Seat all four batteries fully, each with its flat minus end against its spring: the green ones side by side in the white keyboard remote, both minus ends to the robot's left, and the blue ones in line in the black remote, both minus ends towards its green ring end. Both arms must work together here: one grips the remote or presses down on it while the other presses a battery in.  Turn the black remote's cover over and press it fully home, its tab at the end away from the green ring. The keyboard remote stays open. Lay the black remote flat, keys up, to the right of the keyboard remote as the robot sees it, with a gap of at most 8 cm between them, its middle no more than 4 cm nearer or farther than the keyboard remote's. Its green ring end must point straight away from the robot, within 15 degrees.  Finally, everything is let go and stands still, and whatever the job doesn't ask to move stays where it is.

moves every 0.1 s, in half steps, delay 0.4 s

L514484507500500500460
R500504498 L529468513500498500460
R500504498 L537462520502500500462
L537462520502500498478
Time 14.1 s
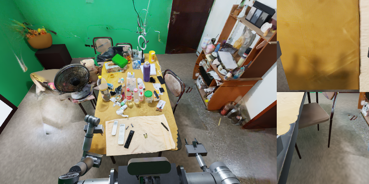C549 R616799366498538592600498503080e630770216 L401796376499600499600501502080e397772318

L522476511502498498492
L506492504e494494506
Le490498500
hold
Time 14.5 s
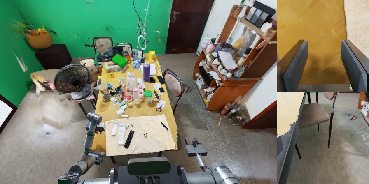C549 R616799366498538593600498503080e630770216 L407790378498600499600502502027e400770323

hold
hold
L510502508e504496504
L535506526500498498500e511490515
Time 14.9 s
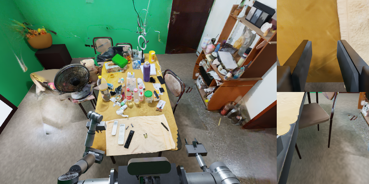C549 R616799366498538593600498503080e630770216 L408788379498600499600502502022e401768325

L568512545498496496500e521480525
L597514560498494496500e530470537
L619516567498492496500e538462544
L635518566498488496500e546454548
L645522561498484498500e552446550
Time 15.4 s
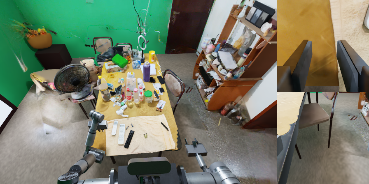C549 R616799366498538593600498503080e630770216 L413790383499600499600501505022e402766327

L644524553498482500500e554440548
L632524546498478502500e556436547
L614522539498476504500e554436541
L597522532500476504500e550438534
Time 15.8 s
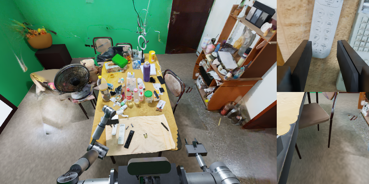C549 R616799366498538593600498503080e630770216 L440794397503600498599497514022e411758336

L577518528502476504500e545444526
L553514524504478506500e537452520
L535508520504482504500e529464513
L517504513502490502500e518478507
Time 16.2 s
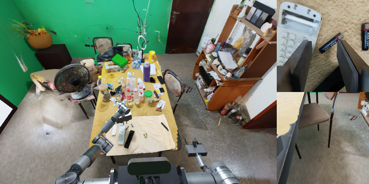C549 R616799366498538593600498503080e630770216 L466801406503600497595498533022e421746345

L506500504e508490504
hold
hold
hold
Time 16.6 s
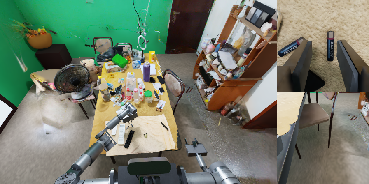C549 R616799366498538593600498503080e630770216 L477804411500600500588500547022e428737349

hold
L504522502e506504496
L508562502e516512491
L506570498e518514491
L502538494e510508494
L500508496
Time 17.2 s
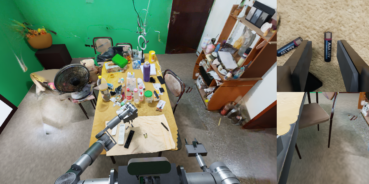C549 R616799366498538593600498503080e630770216 L477805412500600500588500548022e429736349

hold
hold
hold
hold
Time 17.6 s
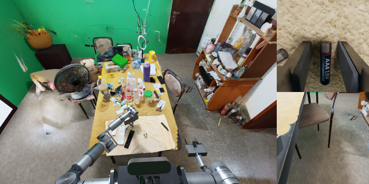C549 R616799366498538593600498503080e630770216 L478815411500600499588500548022e431738347

L500500500500498502478
L500500500500498502478
L502500500500500500491
L500502500500500500491
L500500500500500500491
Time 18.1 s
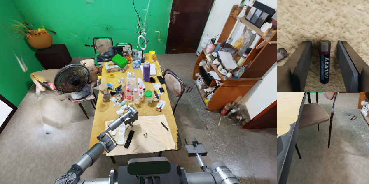C549 R616799366498538593600498503080e630770216 L478815411500600499588500548009e431738348

L498472500
L498444502
L500434504
L500434504e479470517
L500436504e479466519
L494436506
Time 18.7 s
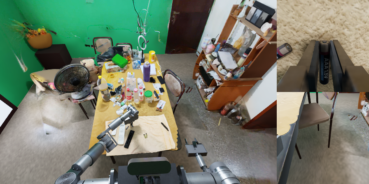C549 R616799366498538593600498503080e630770216 L478809411499600499588501547009e431736348

L498462504
L500490504
hold
hold
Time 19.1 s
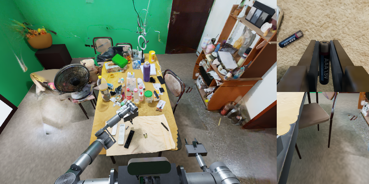C549 R616799366498538593600498503080e630770216 L478795411499600499588501548009e429731351

hold
L502504498500502498491e496508498
L502512492504512500491e494524492
L505526484508524502491e493546482
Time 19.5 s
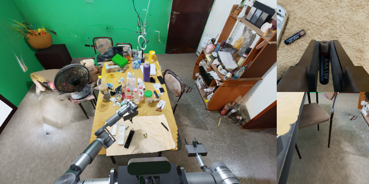C549 R616799366498538593600498503080e630770216 L478793412499600500588501547009e428730352

L511536474512534505491e491566472
L514540463516540505491e490582461
L518540453518544503491e488594449
L519538445518546501491e489598437
L519530437518544501491e489596429
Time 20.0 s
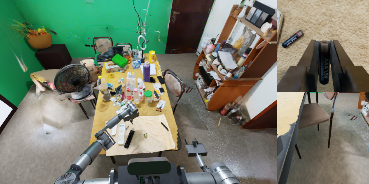C549 R616799366498538593600498503080e630770216 L479797410499600505594499535009e427737349

L515520431520540499491e489592423
L511510428520538497491e488586417
L503502430516532497491e490576419
L499496436514524497491e493562426
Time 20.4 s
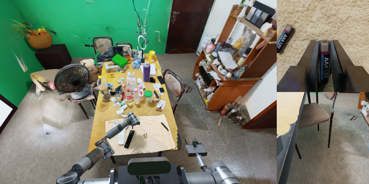C549 R616799366498538593600498503080e630770216 L483803399501598522600500497009e425757336

L495494444512516497491e493550434
L492496456508512496491e494536448
L495498474504508498491e495520470
L498500490e499508488
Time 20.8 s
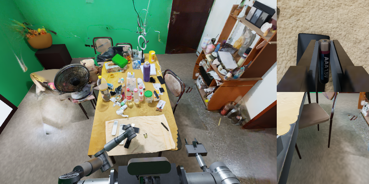C549 R616799366498538593600498503080e630770216 L484803388509594534597500474009e423772323

hold
hold
hold
hold
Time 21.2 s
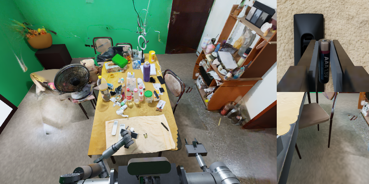C549 R616799366498538593600498503080e630770216 L483801380513591538594500467009e422779313

L490510504e490504494
L472528509502496500491e471512485
L466532508e467512482
L480518503e482506489
L494506500
hold
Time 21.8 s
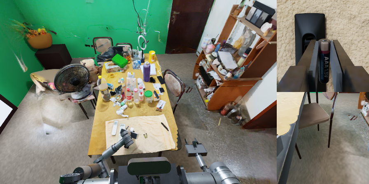C549 R616799366498538593600498503080e630770216 L482803381513591539594501467009e421779312

hold
hold
L498506498e498502496
L496516494498500500491e494506492
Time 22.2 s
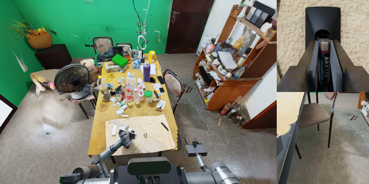C549 R616799366498538593600498503080e630770216 L478806382512591539595501468009e417781310

L496520492e494504492
L498510496e496502496
L500504498
hold
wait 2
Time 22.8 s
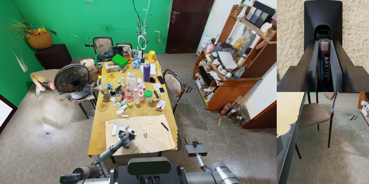C549 R616799366498538593600498503080e630770216 L478808381513591539595500468009e416781309

L500500500498500500514
L500500500498500500506
hold
hold
hold
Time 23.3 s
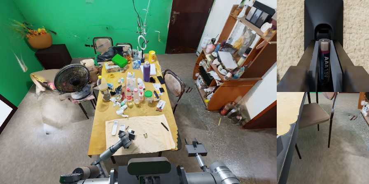C549 R616799366498538593600498503080e630770216 L478809381512591539595501468017e416781309

hold
hold
L502482500
L504464500502500498500
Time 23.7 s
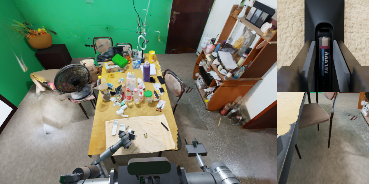C549 R616799366498538593600498503080e630770216 L478809381512592538595501468015e416781309

L504456502502500498507
L502456500500500500507
L504472502
L504492502
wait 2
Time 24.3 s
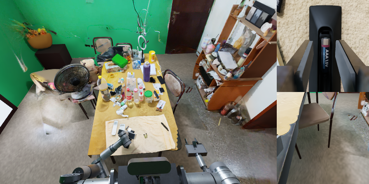C549 R616799366498538593600498503080e630770216 L477803381512592538595501468021e418780311

L500504506500504502500e496496508
L501514526496512508500e491482530
L496522550489518514500e487462555
L485524567485520515500e483444573
L474520579483518513500e478432581
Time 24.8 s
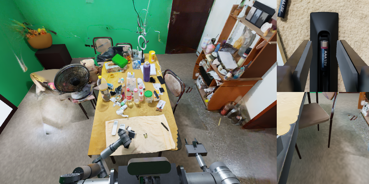C549 R616799366498538593600498503080e630770216 L478800381513591538594501467022e418777315

L466510581482514509500e476426581
L465498574484510505500e479426571
L467490561488506501500e484438553
L476488537492502500500e491460532
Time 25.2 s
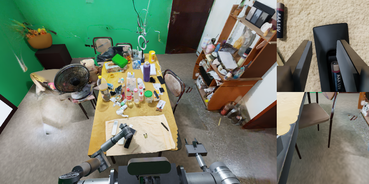C549 R616799366498538593600498503080e630770216 L477807393509596526588505452022e416768326

L491492516e497484512
L498496504
hold
hold
